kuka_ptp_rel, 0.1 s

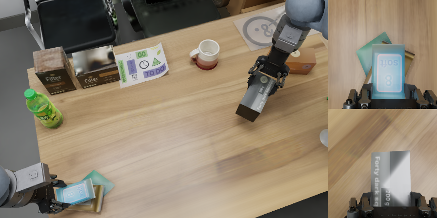R joints -116 -38 65 81 33 34 -75, 437 -349 140, -22 21 -95, 74 67 -2, 59. L joints 99 10 -54 -121 -28 31 58, 317 270 85, 1 -25 -97, -100 -3 0, 51. Camera 119 51 899, 41 -13 -90, -30 -96 0

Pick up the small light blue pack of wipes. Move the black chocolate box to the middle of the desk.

R: GRIP(45.2)
L: PTP_REL {A1 -0.54, A2 0.26, A3 0.61, A4 0.00, A5 -0.22, A6 -0.07, A7 -0.20}
L: GRIP(41.9)
